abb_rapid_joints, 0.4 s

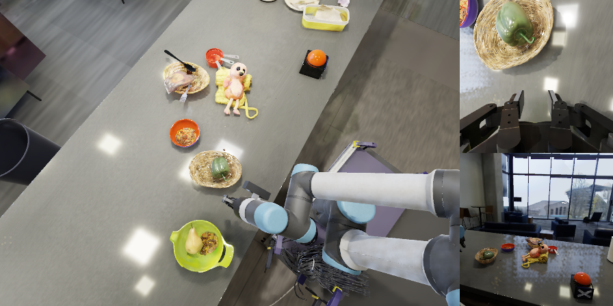R joints -168 -98 147 -165 -97 96, 366 189 153, 44 -2 -90, -89 -9 -44, 32. Camera 321 271 1048, 15 -26 -95, -87 -50 0
MoveAbsJ [-167.7,-97.6,146.5,-164.6,-96.5,96.1], vmax, fine, tool0;
g_MoveTo 32.2;

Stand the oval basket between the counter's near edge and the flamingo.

MoveAbsJ [-175.0,-93.0,155.8,-183.4,-102.5,109.8], vmax, fine, tool0;
g_MoveTo 32.4;
